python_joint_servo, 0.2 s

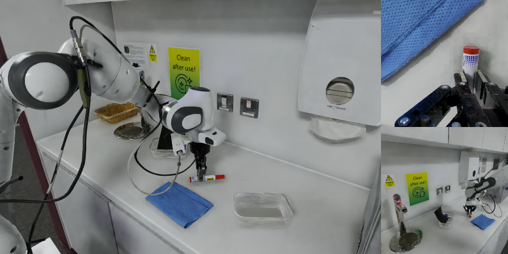R joints 12 21 -17 -109 8 128 30, 618 -40 23, -2 -1 -100, 63 78 -2, 18. Camera 52 -546 584, 65 63 -42, 69 -72 -2
arm.servo_j([0.214, 0.367, -0.298, -1.899, 0.146, 2.240, 0.520])
arm.gripper.move(0.018)

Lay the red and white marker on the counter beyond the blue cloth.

arm.servo_j([0.210, 0.370, -0.289, -1.914, 0.157, 2.268, 0.514])
arm.gripper.move(0.000)
